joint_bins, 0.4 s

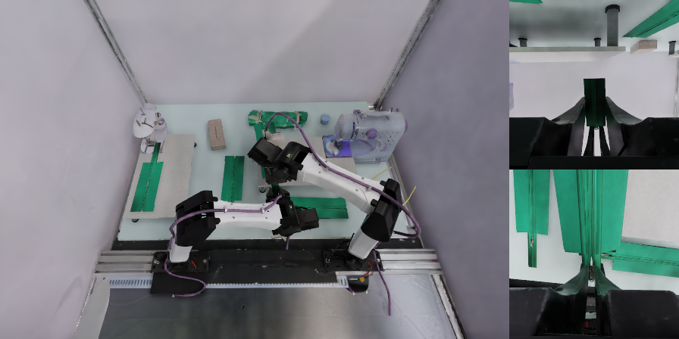R joints 55 96 93 -65 24 44, 238 -32 199, 53 5 -85, 13 -99 2, 8. L joints -80 113 84 -59 -48 95, 213 -36 146, 74 10 -66, -13 99 1, 25. Camera -183 19 958, 51 2 -86, 0 -100 -2

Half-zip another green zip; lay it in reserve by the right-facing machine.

109 158 171 121 119 110 3 130 127 126 130 128 130 37
